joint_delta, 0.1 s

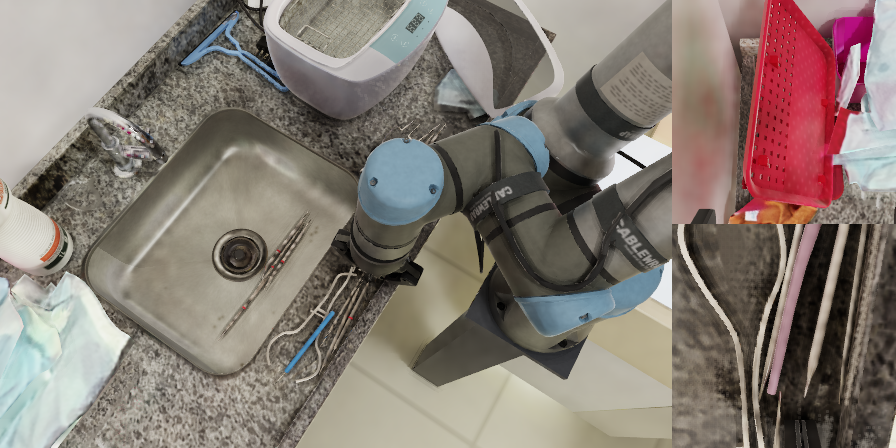R joints -34 -66 -159 -44 90 140, 226 -204 133, 0 0 -100, -99 -12 0, 4. L joints -45 -53 -111 -85 71 41, 372 364 538, 50 0 -87, 0 -100 0, 88. Camera 157 4 874, 20 -30 -93, -83 -55 0

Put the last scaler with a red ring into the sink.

R500499500501500500496
